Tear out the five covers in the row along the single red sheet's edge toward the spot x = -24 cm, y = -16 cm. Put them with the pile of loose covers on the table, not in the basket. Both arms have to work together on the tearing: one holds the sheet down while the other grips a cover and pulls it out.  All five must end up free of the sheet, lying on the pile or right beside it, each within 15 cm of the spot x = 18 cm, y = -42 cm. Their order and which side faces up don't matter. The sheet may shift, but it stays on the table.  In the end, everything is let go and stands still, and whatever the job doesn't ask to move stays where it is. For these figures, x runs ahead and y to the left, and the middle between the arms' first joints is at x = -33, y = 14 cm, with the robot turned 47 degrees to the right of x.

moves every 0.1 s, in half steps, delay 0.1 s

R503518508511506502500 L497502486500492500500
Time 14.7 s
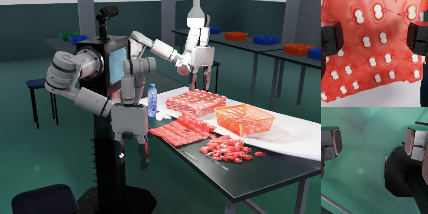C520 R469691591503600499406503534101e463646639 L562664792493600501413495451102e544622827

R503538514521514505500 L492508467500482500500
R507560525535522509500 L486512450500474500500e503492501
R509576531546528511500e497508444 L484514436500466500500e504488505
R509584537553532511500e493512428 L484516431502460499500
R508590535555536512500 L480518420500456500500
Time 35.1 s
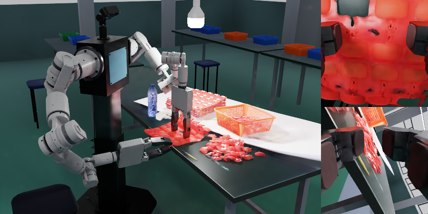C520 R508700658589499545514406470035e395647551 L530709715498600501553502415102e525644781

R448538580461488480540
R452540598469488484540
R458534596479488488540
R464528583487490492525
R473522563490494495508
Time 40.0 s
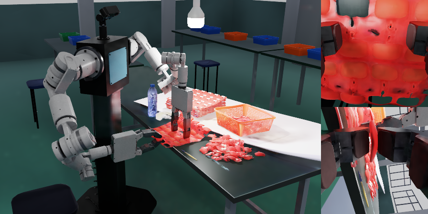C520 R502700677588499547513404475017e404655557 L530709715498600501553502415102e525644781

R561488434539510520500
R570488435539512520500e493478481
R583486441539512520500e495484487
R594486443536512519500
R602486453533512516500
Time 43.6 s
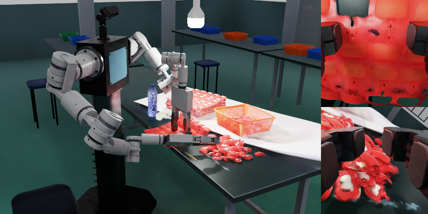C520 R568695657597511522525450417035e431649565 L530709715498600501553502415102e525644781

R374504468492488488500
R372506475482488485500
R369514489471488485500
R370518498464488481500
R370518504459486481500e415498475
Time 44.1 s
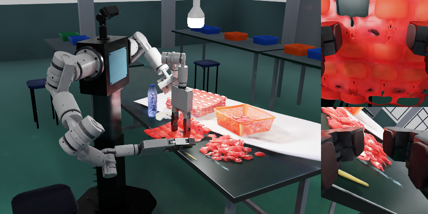C520 R538696653595503532526434430037e412647554 L530709715498600501553502415102e525644781

R371520508455486482500e408494475
R379522511455486480500
R387524523454486478500
R417530540454488478500
R440534558454488478500
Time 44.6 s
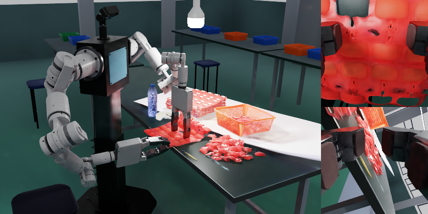C520 R504703659589501545515405472037e395649552 L530709715498600501553502415102e525644781

R447532585464490483540e492546531
R450528603476494487540e497562546
R448524612484496491538
R446522617490496495524
R455518599492496496508
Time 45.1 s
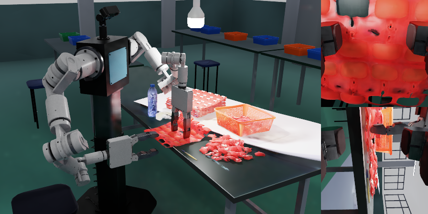C520 R492709682587501550504400496097e394660560 L530709715498600501553502415102e525644781

R462514584494498496500e515548554
R475510560495498498500e520536544
R481506549
R490504520
R498502505
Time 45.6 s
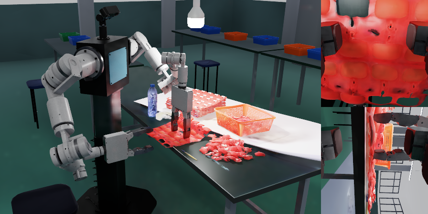C520 R485711699586501551501400500101e396670571 L530709715498600501553502415102e525644781

hold
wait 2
R512500504499500498460
R520498510499500498460
R529496517499500498490
R535498520499500498481
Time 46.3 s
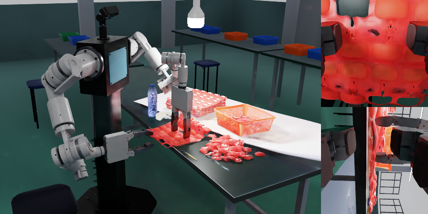C520 R486712701586501552500400500043e397671573 L530709715498600501553502415102e525644781

R535498520500500500515e542504517
R531498521e546502516
R524498519
R519498512
R513498506500500500476
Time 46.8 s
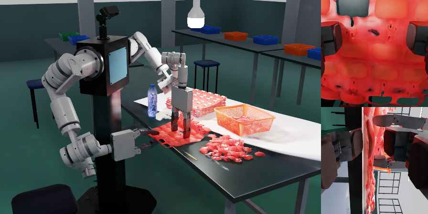C520 R495711705586500552500400500044e405672577 L530709715498600501553502415102e525644781

R508500506500500500475
R505500502500500500495e518498504
Re518498504
hold
hold
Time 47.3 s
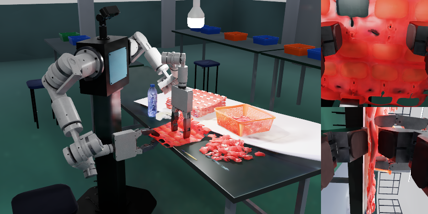C520 R496711706586500551500400501015e408672577 L530709715498600501553502415102e525644781

R498496501
R497492499
R497490497
R492488496
R487488492
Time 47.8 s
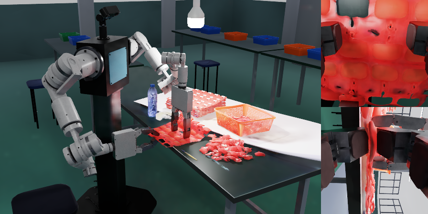C520 R496709706586500551500400500015e407672576 L530709715498600501553502415102e525644781

R483488487
R475484483
R472482480
R472480482
R475480483
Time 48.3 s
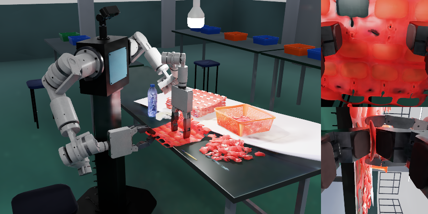C520 R489705702586500552500400500017e404670572 L530709715498600501553502415102e525644781

R483480487
R490484491
R497492497
hold
hold
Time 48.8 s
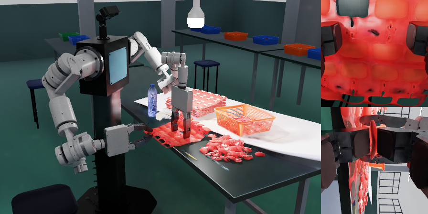C520 R487701700586500552500400500015e402667569 L530709715498600501553502415102e525644781

hold
R510498481506502504500
R522496467513502508500
R537494444521504512500
R549494428526506514500
R556492414531508516500
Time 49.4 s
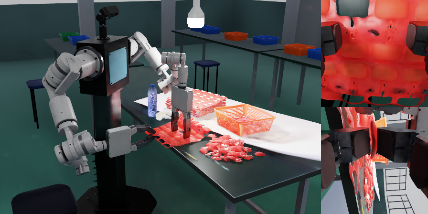C520 R493700690587500549509402485015e403662564 L530709715498600501553502415102e525644781

R562492406534508518500
R568492406536508517500
R572490411536510517500
R583490424536510519500
R592488436537510521500e501472478
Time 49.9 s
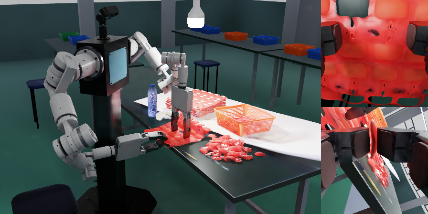C520 R509698669590500543522414454015e406652556 L530709715498600501553502415102e525644781

R602486453536510519500e505484490
R608486464534510518500
R610486480531508516500
R613486489531508515500
R613490500522510515500e549508523
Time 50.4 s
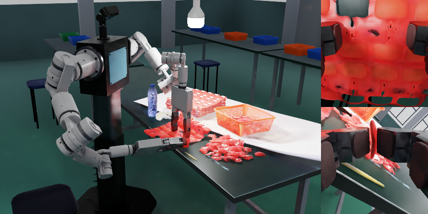C520 R539698659594505535531441426015e414649556 L530709715498600501553502415102e525644781

R611494507515510514500e553510530
R610496516510510511500
R612502522504510511500
R608502529500508511500
R604502531499508509500
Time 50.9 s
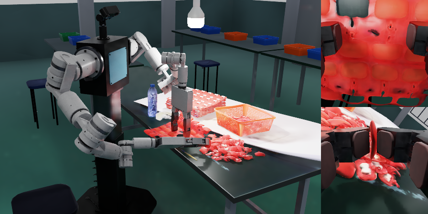C520 R568699661595515526530449419015e430650565 L530709715498600501553502415102e525644781

R588504528500506506500
R573506525499502504500e562484544
R555508518e547486532
R543506514
R522504507
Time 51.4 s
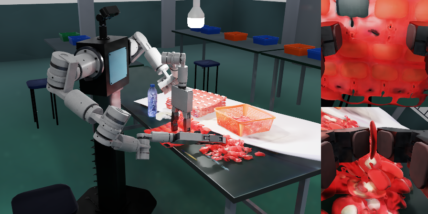C520 R587700666596518523529450418015e444648575 L530709715498600501553502415102e525644781

R507500502
hold
hold
hold
R498502501500500500523
R500502500500500500523
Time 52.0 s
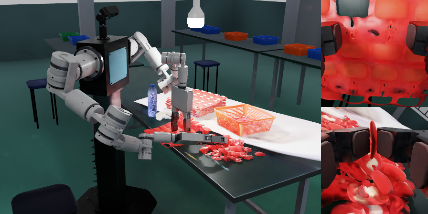C520 R588700666596518523529450418021e445648576 L530709715498600501553502415102e525644781

R500502500500500500508
hold
R480494505
R464488511
R452488509
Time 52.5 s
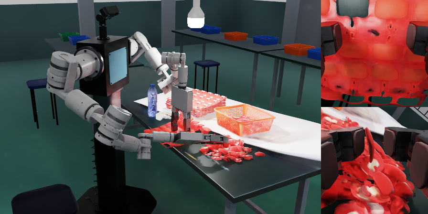C520 R585699668596518523529450418037e444648575 L530709715498600501553502415102e525644781

R448490504
R435492489502496495500
R422494479504494492500
R405500460501494491500
R389498457502490489500
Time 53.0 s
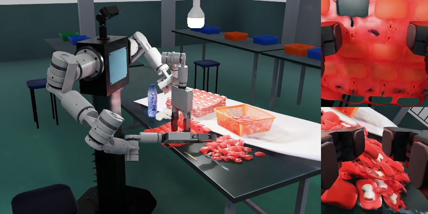C520 R568696666595513527530450419036e434650568 L530709715498600501553502415102e525644781

R380504456493490487500
R377506459484490485500
R373512471472490482500
R374518475461490480500
R371520484456490477500
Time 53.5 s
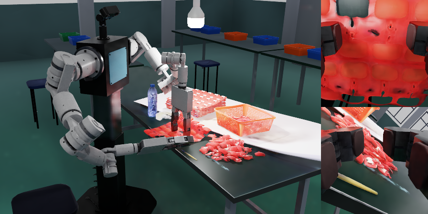C520 R533696658593503537528431433035e410647554 L530709715498600501553502415102e525644781

R371522484453490476500e405498477
R383526499454490478500e410504485
R394528506451492477500
R419530535453490476500
R442534557457488479500
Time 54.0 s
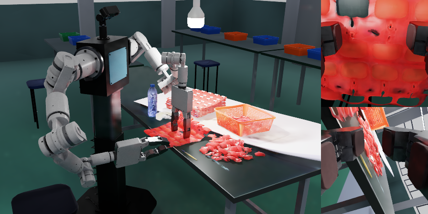C520 R506701659590500544515406469037e395648551 L530709715498600501553502415102e525644781

R447530585469490484540
R446526604479492488540
R444524616487492494538
R444520618492494496524
R446518617494496496509
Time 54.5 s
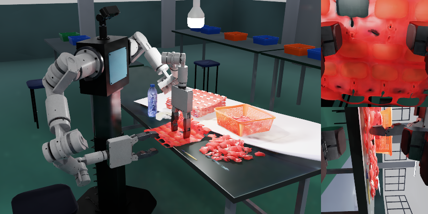C520 R491708683586501551504400494096e394660560 L530709715498600501553502415102e525644781

R445518615494496496500e517564572
R454516597495496498500e521552565
R459512587497494497500
R471508561
R479508543497498499500
